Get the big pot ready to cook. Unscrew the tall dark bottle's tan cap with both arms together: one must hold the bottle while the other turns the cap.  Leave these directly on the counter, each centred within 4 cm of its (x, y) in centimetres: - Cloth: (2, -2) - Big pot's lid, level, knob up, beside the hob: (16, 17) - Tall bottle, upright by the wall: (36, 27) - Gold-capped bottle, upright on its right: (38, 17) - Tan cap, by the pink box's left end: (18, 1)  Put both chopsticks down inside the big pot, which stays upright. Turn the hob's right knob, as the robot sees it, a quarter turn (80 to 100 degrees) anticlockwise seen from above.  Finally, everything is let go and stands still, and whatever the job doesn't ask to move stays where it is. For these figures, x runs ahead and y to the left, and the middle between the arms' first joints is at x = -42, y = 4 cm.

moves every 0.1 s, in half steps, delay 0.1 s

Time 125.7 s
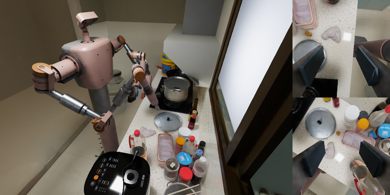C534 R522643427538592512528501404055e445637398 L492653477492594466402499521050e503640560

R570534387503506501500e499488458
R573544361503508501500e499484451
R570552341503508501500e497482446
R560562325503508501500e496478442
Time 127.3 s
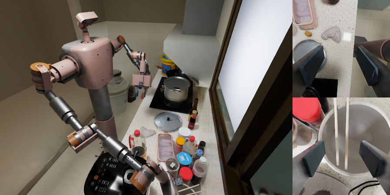C534 R537689326539592509521501402055e438623363 L492653477492594466402499521050e503640560

hold
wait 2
R499520498e498504501
R499560496e497502499
R495568498e497500499
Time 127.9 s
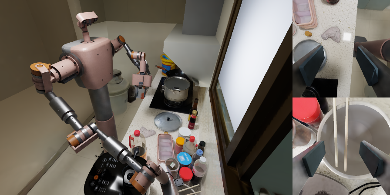C534 R538695326540591509521501402055e438623362 L492653477492594466402499521050e503640560

R494538500e497502499
R498508501
hold
hold
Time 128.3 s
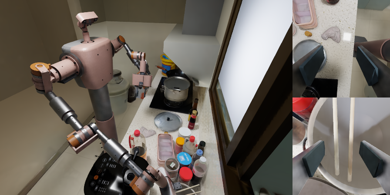C534 R537699327539592510522501402055e438623362 L492653477492594466402499521050e503640560

hold
hold
R500500500500500500460
R500500500500500500460
R500500500500500500467
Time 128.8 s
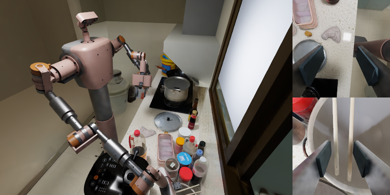C534 R537699327539592510522501402019e438623362 L492653477492594466402499521050e503640560

R500500500500500500482
R500500500500500500493
R500500500500500500493
R500500500500500500493
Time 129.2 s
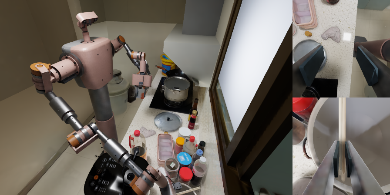C534 R537699327539592510522501402008e438623362 L492653477492594466402499521050e503640560

R498476501
R498452501
R496426506
R491408510
R487404522
